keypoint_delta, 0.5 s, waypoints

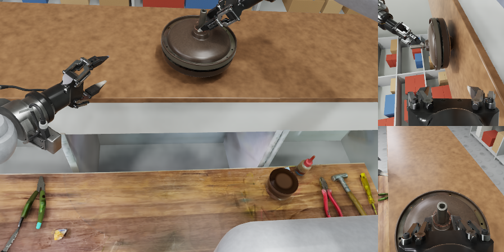R 85 508 688, -68 73 12, 17 0 98, 35. L -149 550 540, 55 19 81, -18 98 -10, 76. Camera 996, 8 81 58, 100 -10 0

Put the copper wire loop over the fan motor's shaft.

R499499500499500486504501514 L501500500499496500498505500
